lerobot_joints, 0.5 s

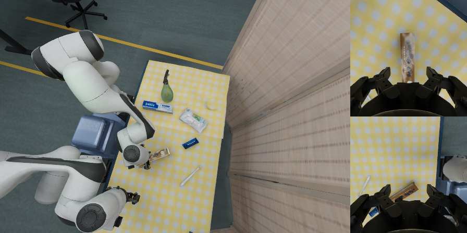R joints -1 -41 -1 -154 0 111 44, 321 -257 309, -3 1 -100, -100 1 3, 85. L joints -16 3 -29 -143 2 146 56, 333 -81 138, 0 0 -100, -54 84 0, 85. Camera 512 -72 1091, -7 29 -95, 97 25 0
{"right_j1.pos": -1.0, "right_j2.pos": -41.0, "right_j3.pos": -0.6, "right_j4.pos": -154.3, "right_j5.pos": 0.3, "right_j6.pos": 111.5, "right_j7.pos": 44.2, "right_grip.pos": 100, "left_j1.pos": -15.8, "left_j2.pos": 2.6, "left_j3.pos": -28.7, "left_j4.pos": -143.3, "left_j5.pos": 2.2, "left_j6.pos": 145.7, "left_j7.pos": 55.5, "left_grip.pos": 100}

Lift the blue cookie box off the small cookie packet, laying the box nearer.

{"done": true}
